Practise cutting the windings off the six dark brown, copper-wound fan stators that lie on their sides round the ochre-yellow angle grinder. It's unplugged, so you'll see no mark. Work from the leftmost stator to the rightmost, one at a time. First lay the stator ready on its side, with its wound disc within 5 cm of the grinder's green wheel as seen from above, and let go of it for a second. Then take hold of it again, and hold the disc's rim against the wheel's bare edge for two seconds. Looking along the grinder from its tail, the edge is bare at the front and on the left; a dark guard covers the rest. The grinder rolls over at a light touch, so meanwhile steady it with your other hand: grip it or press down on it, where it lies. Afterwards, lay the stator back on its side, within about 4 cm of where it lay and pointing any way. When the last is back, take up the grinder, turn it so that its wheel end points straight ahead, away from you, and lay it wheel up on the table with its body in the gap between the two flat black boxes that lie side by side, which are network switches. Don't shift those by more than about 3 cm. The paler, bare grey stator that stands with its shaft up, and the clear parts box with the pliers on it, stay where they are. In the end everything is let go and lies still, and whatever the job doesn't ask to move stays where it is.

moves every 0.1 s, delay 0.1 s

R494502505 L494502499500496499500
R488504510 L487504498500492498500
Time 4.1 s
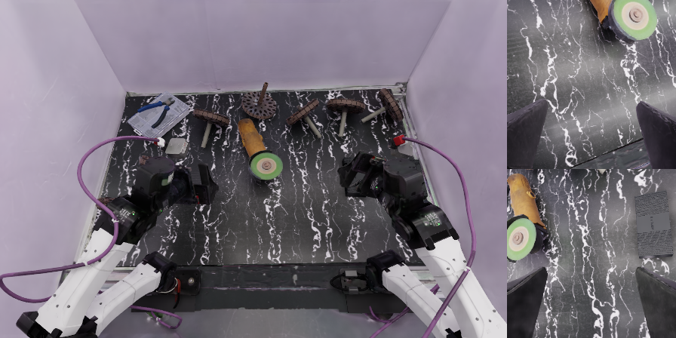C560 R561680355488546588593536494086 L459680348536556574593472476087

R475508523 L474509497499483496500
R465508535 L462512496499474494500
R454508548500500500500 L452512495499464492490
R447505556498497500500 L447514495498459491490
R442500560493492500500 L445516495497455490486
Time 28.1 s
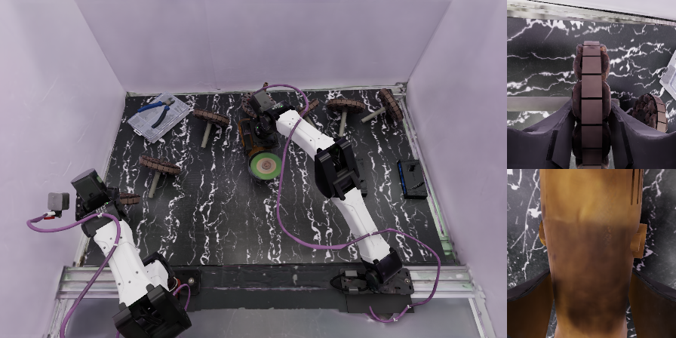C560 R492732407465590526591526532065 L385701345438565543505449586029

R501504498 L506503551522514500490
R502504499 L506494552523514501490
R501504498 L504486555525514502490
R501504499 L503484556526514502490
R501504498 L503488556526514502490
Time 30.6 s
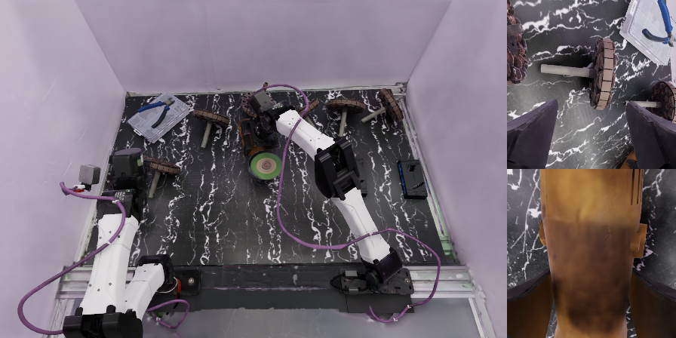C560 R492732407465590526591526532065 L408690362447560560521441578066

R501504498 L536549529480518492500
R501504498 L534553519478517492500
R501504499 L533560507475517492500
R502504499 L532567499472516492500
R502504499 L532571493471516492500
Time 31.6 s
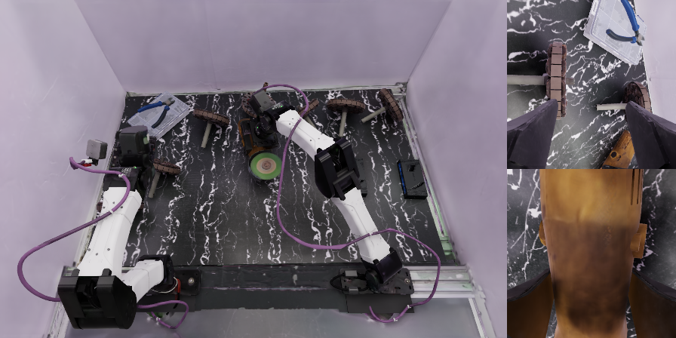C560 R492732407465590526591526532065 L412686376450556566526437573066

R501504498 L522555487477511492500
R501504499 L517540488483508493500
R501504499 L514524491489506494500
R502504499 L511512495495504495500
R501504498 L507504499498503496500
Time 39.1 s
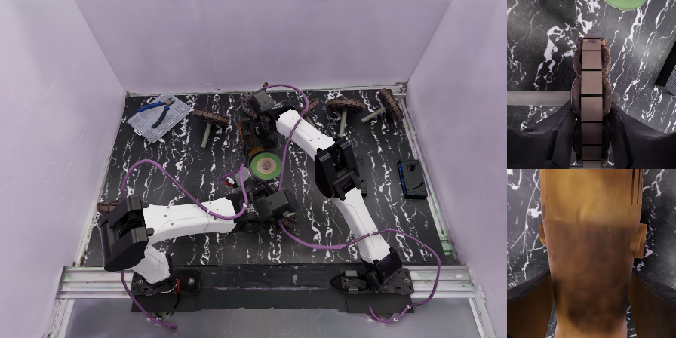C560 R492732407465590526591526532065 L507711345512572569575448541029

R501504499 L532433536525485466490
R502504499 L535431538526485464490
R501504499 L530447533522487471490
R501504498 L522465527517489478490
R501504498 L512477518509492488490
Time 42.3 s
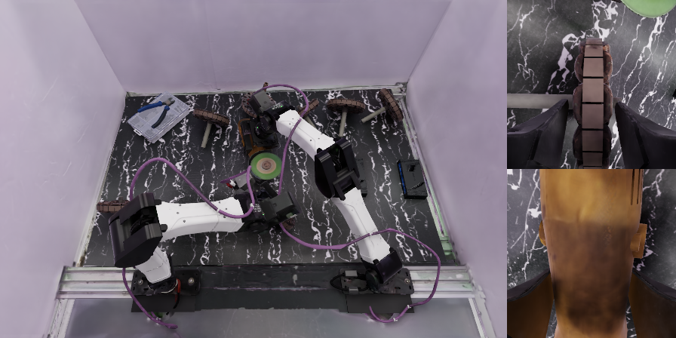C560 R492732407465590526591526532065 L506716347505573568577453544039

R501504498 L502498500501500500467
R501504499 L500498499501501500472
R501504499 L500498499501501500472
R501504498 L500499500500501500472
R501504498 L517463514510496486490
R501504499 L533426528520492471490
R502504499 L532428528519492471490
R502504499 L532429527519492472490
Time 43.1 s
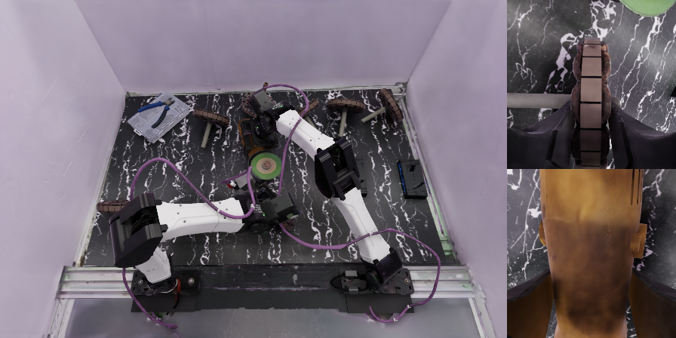C560 R492732407465590526591526532065 L506716347505572569576452544029

R501504498 L531430527518492472490
R501504498 L531430527518492472490
R501504498 L543439527512496481490
R501504498 L555448527505499489490
R501504498 L554450526505499489490
R501504498 L548453524507498483490
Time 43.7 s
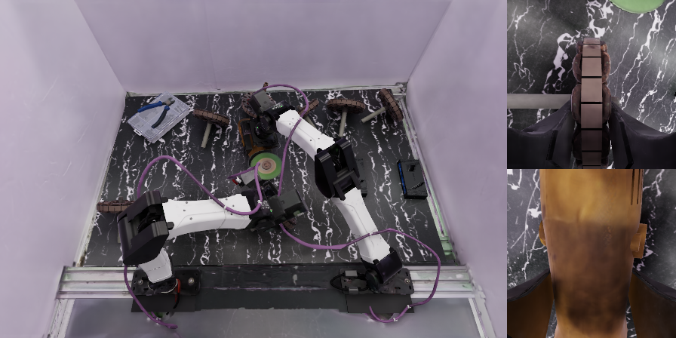C560 R492732407465590526591526532065 L510714348501574567581459543029

R502504499 L533454519509497479490
R501504499 L522453517510496481490
R501504498 L522452518511496481490
R501504498 L522452518511496481490
R501504498 L518454523510496482490
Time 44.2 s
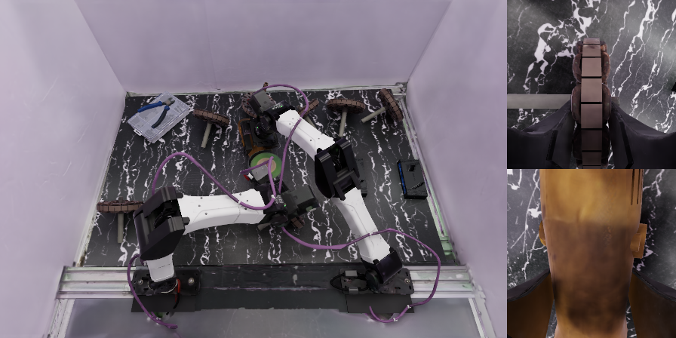C560 R492732407465590526591526532065 L515715348502576565581461543029

R502504499 L515457527510496482490
R501504498 L509462530509497484490
R501504499 L505467531509497486490
R501504498 L503469531509498487490
R501504499 L504471530509498487490
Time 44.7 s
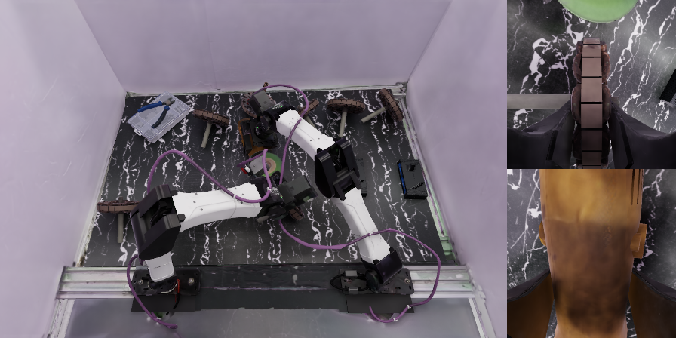C560 R492732407465590526591526532065 L513711354502574567580459544029

R501504499 L503475528509498488490
R501504498 L500478527510496490490
R502504498 L501478527511495489490
R502504498 L502478527511494489490
R502504498 L503481523509495488490
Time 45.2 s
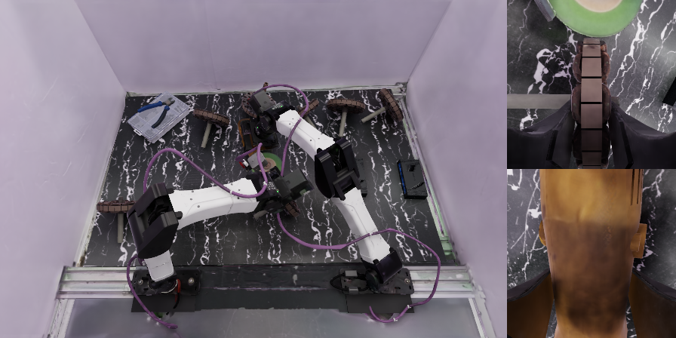C560 R492732407465590526591526532065 L512710355502575566582461542029

R501504498 L505484519508496488490
R501504498 L505483519508496488490
R501504498 L505483520508495488490
R501504498 L505483520508495488490
R502504498 L505483520508495488490
R502504498 L505483520508495488490
R502504498 L505483520508495488490
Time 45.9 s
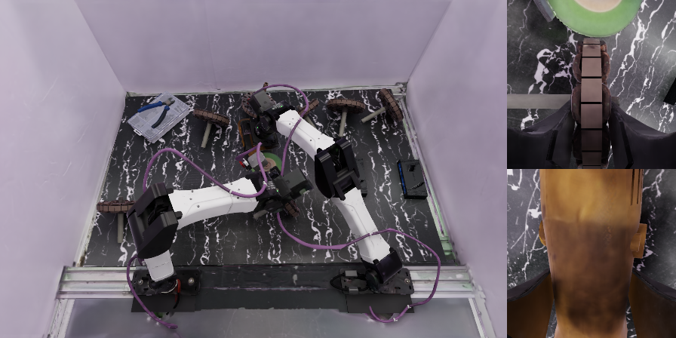C560 R492732407465590526591526532065 L512711355503576565582461542029

R501504498 L505483519508495489490
R501504498 L505484519509495490490
R501504498 L505484519509495491490
R501504498 L505484519509495491490
R501504498 L506484519509495492490
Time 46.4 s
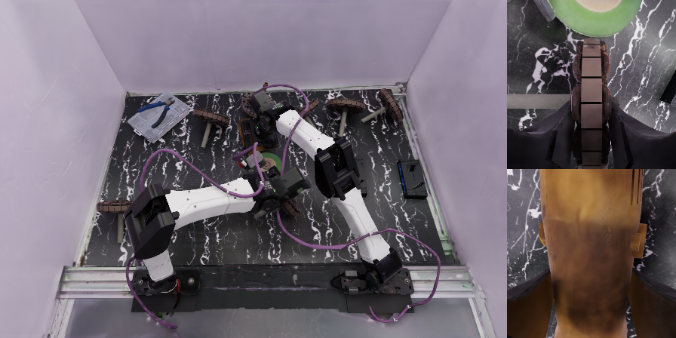C560 R492732407465590526591526532065 L512710355505576565581459542029

R502504498 L505484519509495492490
R502504498 L506484519509495492490
R502504498 L506484519509495492490
R501504498 L506485518508495492490
R501504498 L506485518508495492490
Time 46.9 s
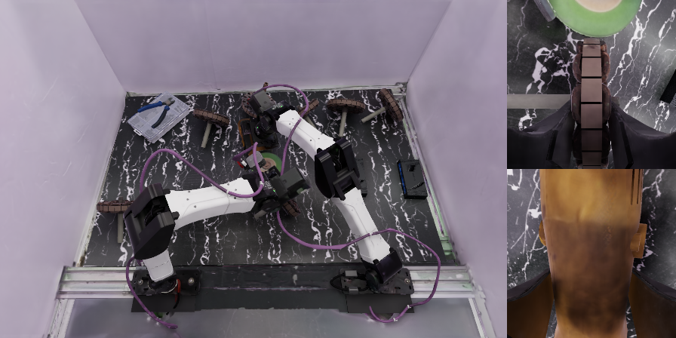C560 R492732407465590526591526532065 L512710355505576565581459542029

R501504498 L506484518508495492490
R501504498 L506484518508495492490
R502504498 L506485518508495492490
R501504498 L506485518508495492490
R502504498 L506484518508495492490
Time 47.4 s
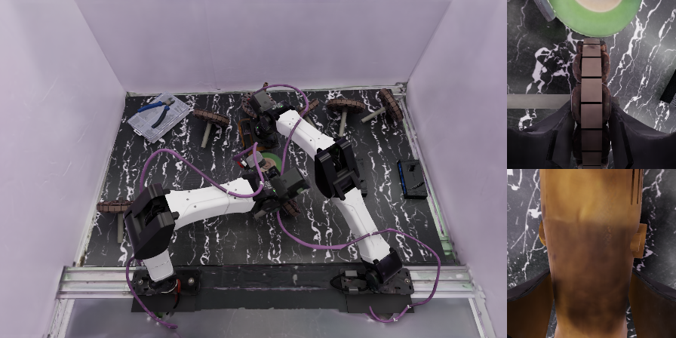C560 R492732407465590526591526532065 L512710355505576565581459542029

R501504498 L506484518508495492490
R502504498 L506484518508495492490
R501503498 L506485518508495492490
R501504498 L506485518508495492490
R501504498 L506484518509495492490
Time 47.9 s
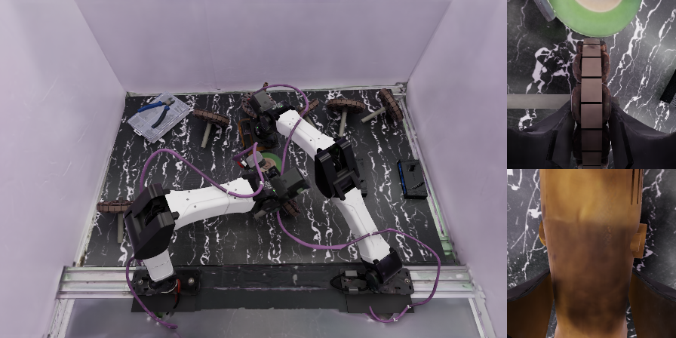C560 R492732407465590526591526532065 L512710355505576565581459542029

R502504498 L506485518508495492490
R502504498 L506485518508495492490
R502504498 L506484518508495492490
R501504498 L506484518508495492490
R501504498 L506484518508495492490
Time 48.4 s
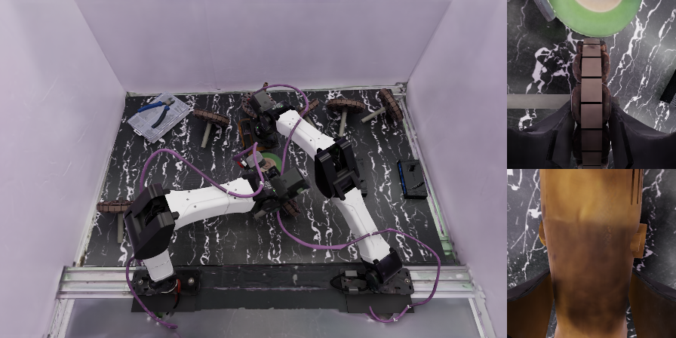C560 R492732407465590526591526532065 L512710355505576565581459542029

R501504498 L506484518508495492490
R502504498 L519484498503500489490
R502504498 L533483478498504487490
R502504498 L523478464498503489490
R501504498 L513472450498503491490
R501504498 L490470452498504492490
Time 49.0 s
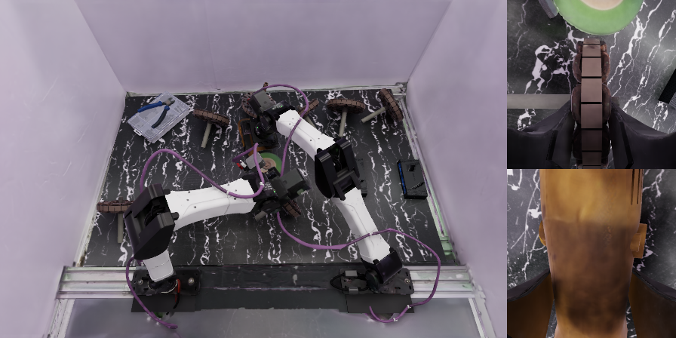C560 R492732407465590526591526532065 L512710353505576565580458543029

R501504498 L469470461498505492490
R501504498 L449478480498502493490
R501504498 L435490494497499496490
R502504498 L435502504496496499490
R502504498 L443509506495495499490
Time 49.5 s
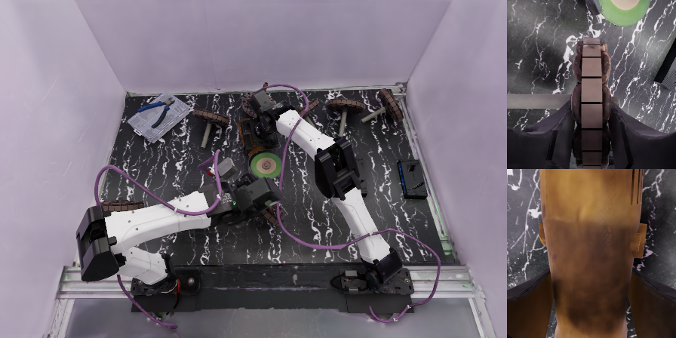C560 R492732407465590526591526532065 L493697345510574567576451543029

R502504498 L456507511496495496490
R501504498 L467503518497495491490
R501504498 L475496532501494487490
R501504498 L479490545505493485490
R501504498 L480489557508491485490
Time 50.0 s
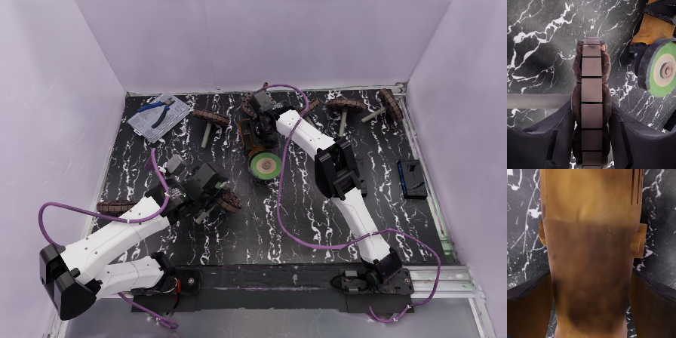C560 R492732407465590526591526532065 L462697352494574567565453559029

R502504498 L482487567510490485490
R501504498 L482485574512489486490
R502504498 L481482580513488486490
R501504498 L478483584513488487490
R502504498 L475480587515487487490
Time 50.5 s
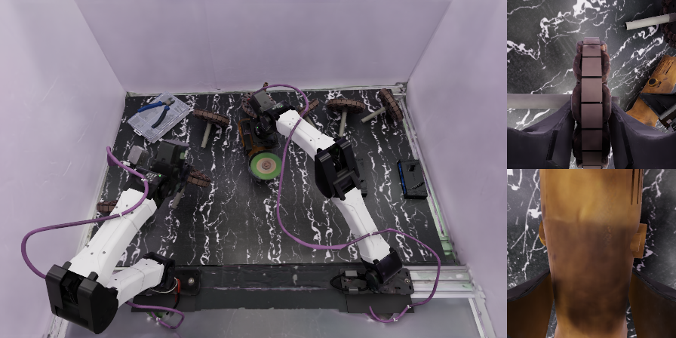C560 R492732407465590526591526532065 L436697367472572563542451576029

R501504498 L472473587519487488490
R501504498 L469467588524486489490
R501504498 L474476582525487490490
R502504498 L477488574525488491490
R502504498 L493503561522495492490
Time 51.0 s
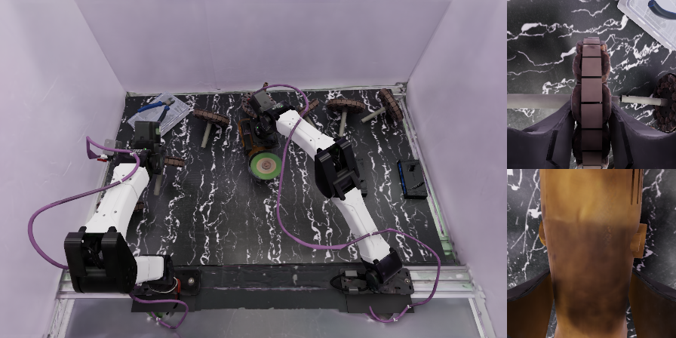C560 R492732407465590526591526532065 L414700381454572552518450585029

R502504498 L507515551519502492490
R501504498 L517521543517505492490
R501504498 L523526537514507492490
R501504498 L524522536514507492490
R502504498 L524515538515507492490
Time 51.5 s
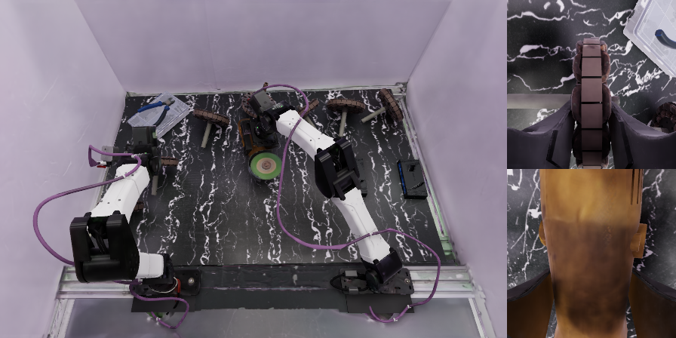C560 R492732407465590526591526532065 L408710383450571550512448585029

R502504498 L523510542517507492490
R502504498 L523509544518507492490
R501504498 L526522532511508491490
R501504498 L529539517502509490490
R501504498 L533551497489511488490
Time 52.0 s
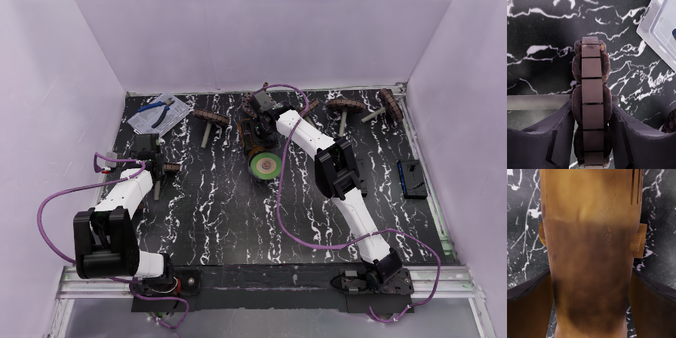C560 R492732407465590526591526532065 L408715383449570550512448585030

R501504498 L537562478477513486490
R501504498 L539566467470514485540
R501504498 L541570456463515484540
R502504498 L543567455463515484540
R502504498 L544569451462515484512
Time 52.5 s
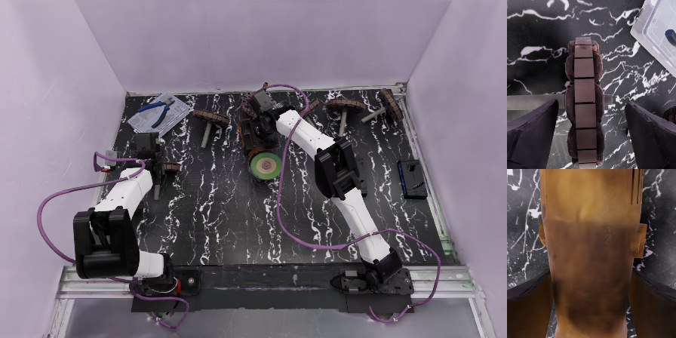C560 R492732407465590526591526532065 L408714384449569551512447584065

R502504498 L547567446462514485507
R501504498 L548560444464513486500
R501504498 L556542442465515485500
R501504498 L560526440467516484500
R502504498 L567513460468520479496
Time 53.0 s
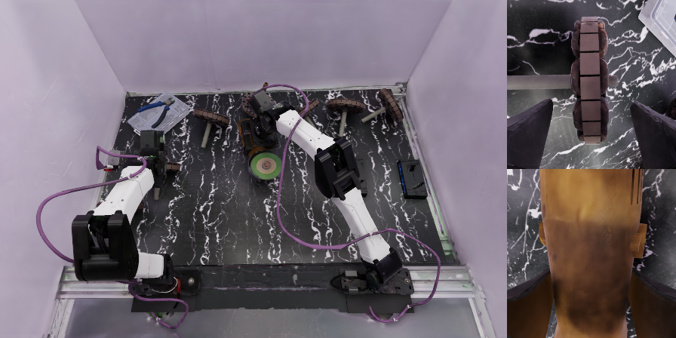C560 R492732407465590526591526532065 L414711380453573549513451586076

R502504498 L573511479468524475500
R501504498 L573523504467528470492
R501504498 L573539519465532468494
R501504498 L570556530464535466494
R502504498 L566562536465537465500
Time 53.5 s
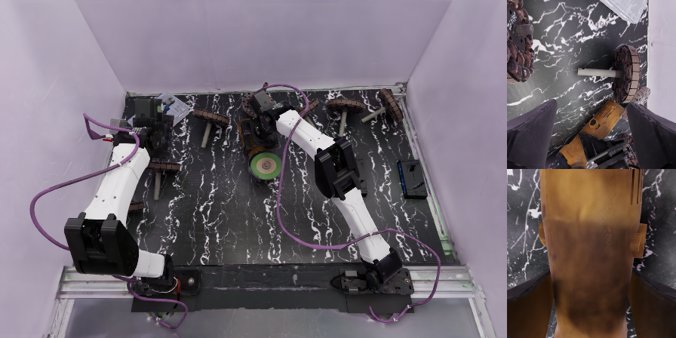C560 R492732407465590526591526532065 L427687395473574562517440578068

R502504498 L564562540468537465500
R501504498 L564560542470536466500
R501504498 L563563532470534469500
R501504498 L561567522469531472500
R502504498 L556575502468528476500
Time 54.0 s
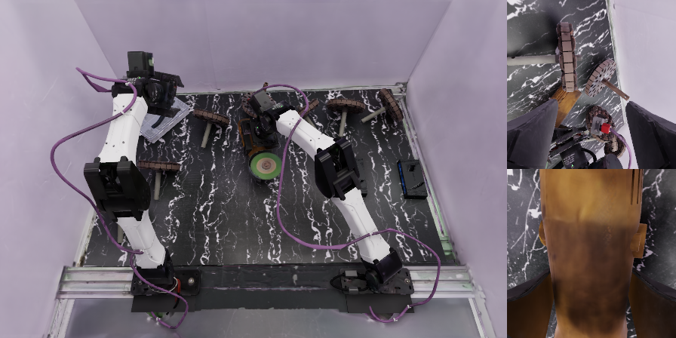C560 R492732407465590526591526532065 L433680424501575566521435573066

R501504498 L551579491467524479500
R501504498 L547583477466522482500
R501504498 L543584471466520484500
R502504498 L541585468467518485500
R502504498 L540585468467517486500
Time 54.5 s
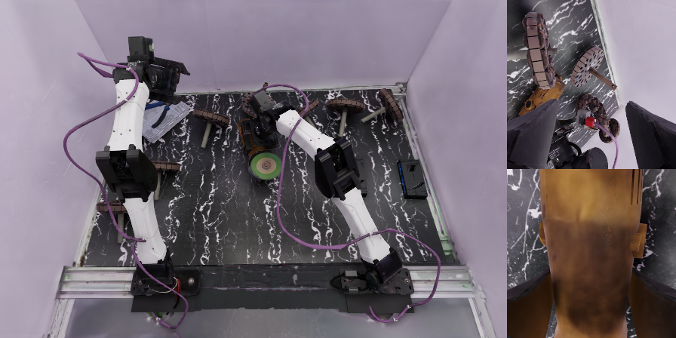C560 R492732407465590526591526532065 L438677434514575565524434571066

R501504498 L539584471469517486500
R501504498 L539584471469517486500
R501504498 L537581473470516487500
R502504498 L534573474472514487500
R502504498 L528556477477511488500
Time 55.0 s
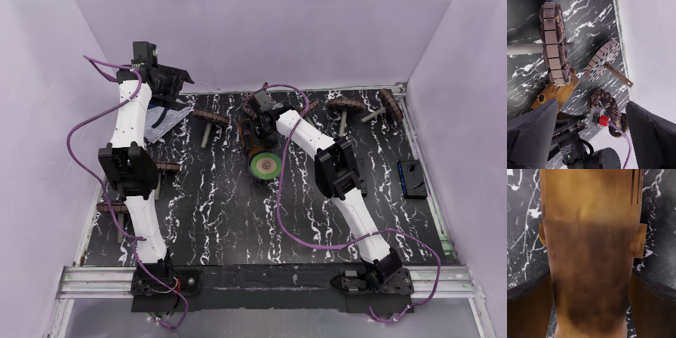C560 R492732407465590526591526532065 L440687431519581555526441577066

R502504498 L524536481484508489500
R501504498 L518517486490505491500
R501504498 L512504491495503493500
R501504498 L507497497498502495500
R502504498 L504497500500501496500
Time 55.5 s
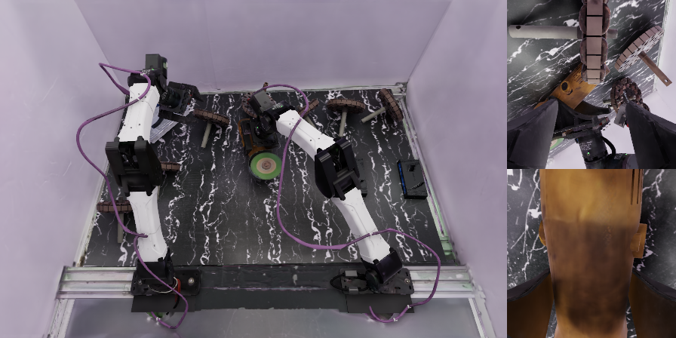C560 R492732407465590526591526532065 L445699426528587539529453584066

R502504498 L502498502
R501504498 L500496504
R501504498 L499495504
R501504498 L498496504
R502504498 L498496504
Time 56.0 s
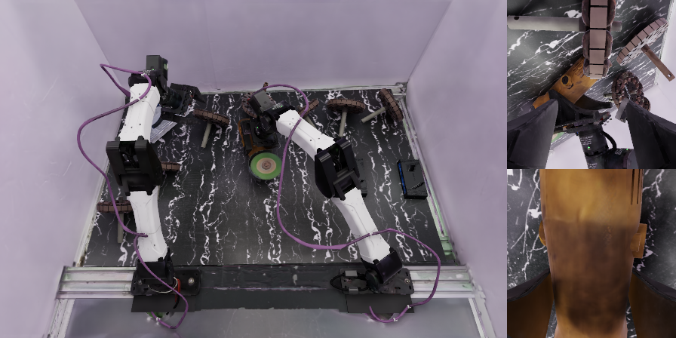C560 R492732407465590526591526532065 L447699425533587537528454584066

R502504498 L499496504
R502504498 L499496504
R501504498 L499497503
R501504498 L499497502
R501504498 L499497501
R501504498 L499498500
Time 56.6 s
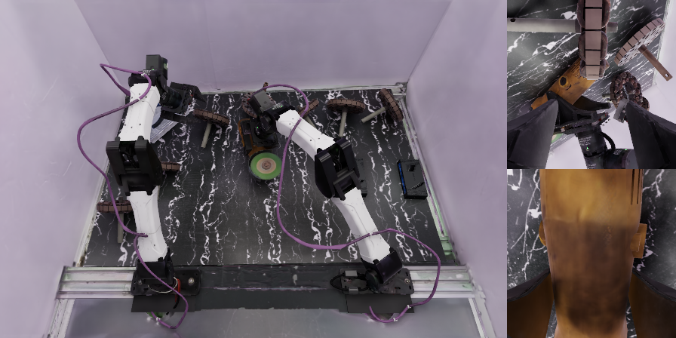C560 R492732407465590526591526532065 L447699425533587538528453583066

R501504498 L499498500
R501504498 L499498500
R502504498 L502506504
R502504498 L504515509500501501500
R502504498 L508528515
R501504498 L511541519499502501500
R501504498 L514548519498502501500
R501504498 L514549518
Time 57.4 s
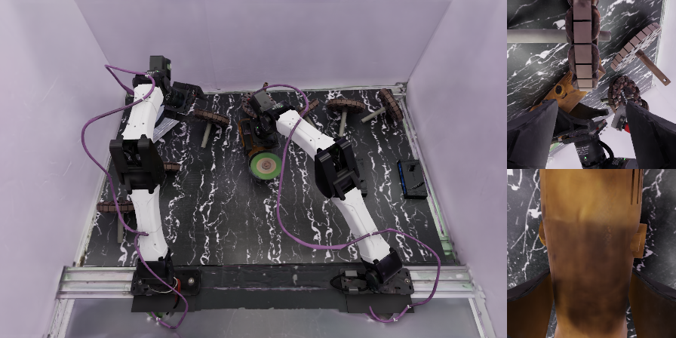C560 R492732407465590526591526532065 L449704430533586540529451582066

R502504498 L510538514
R502504498 L506528512
R502504498 L502520507
R501504498 L501516504
R501504498 L500513501
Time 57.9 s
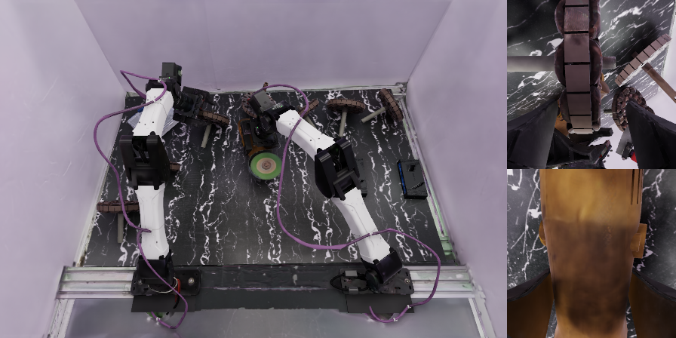C560 R492732407465590526591526532065 L453713434533586539531451581066

R501504498 L500513500497499500500
R502504498 L500513499497499500500
R501504498 L500513499497499500500
R501504498 L500512499497499500500
R501504498 L500510498
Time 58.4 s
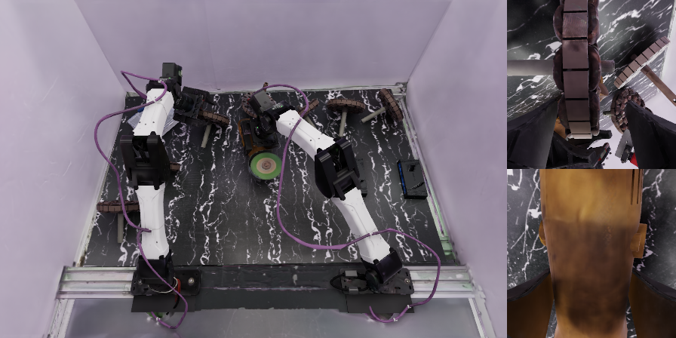C560 R492732407465590526591526532065 L453714435533586540531451581066

R502504498 L500508498
R502504498 L500504498
R502504498 L500503498
R501504498 L500503498
R501504498 L500502498
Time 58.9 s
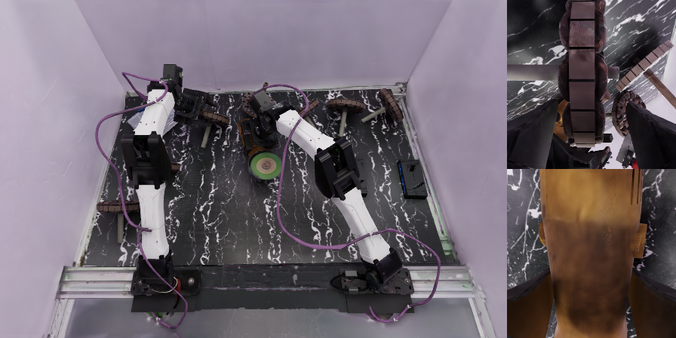C560 R492732407465590526591526532065 L453716435532586539530452582066

R501504498
R502504498
R502504498
R502504498 L500500499500500500460
R501504498 L500500499500500500460
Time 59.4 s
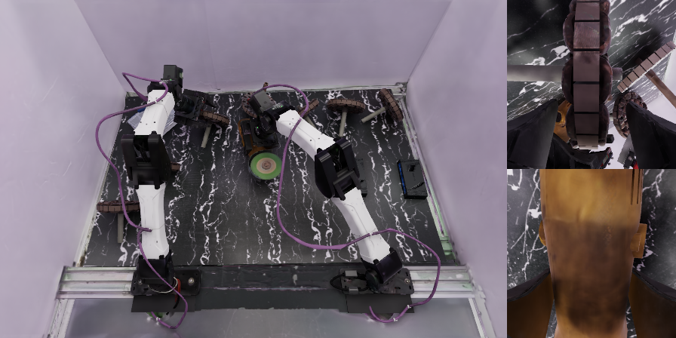C560 R492732407465590526591526532065 L453716434532587538530452583061

R501504498 L500500500500500500460
R501504498 L500498500500500500471
R502504498 L500498500500500500471
R501504498 L500498500500500500471
R501504498 L504477506507501497490
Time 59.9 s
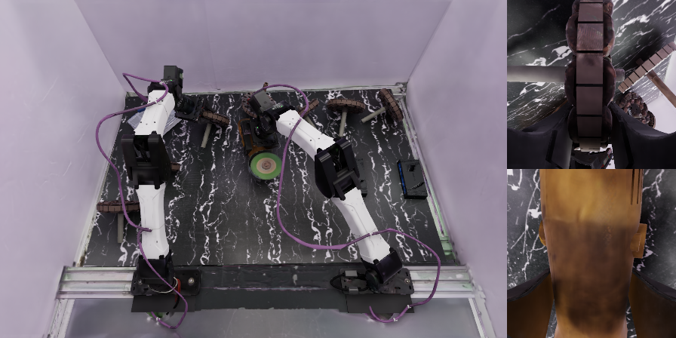C560 R492732407465590526591526532065 L453717434533587538530453583030

R501504498 L508456513514502495490
R502504498 L512432518522504492490
R502504498 L517408523529505489490
R502504498 L515383522534507487490
R501504498 L512359522539508486490
R501504498 L508349510541509486490
R501504498 L506341498543510487490
R501504498 L508347477543512486490
R501504498 L510345458544515486490
R501504498 L520349444543517485490
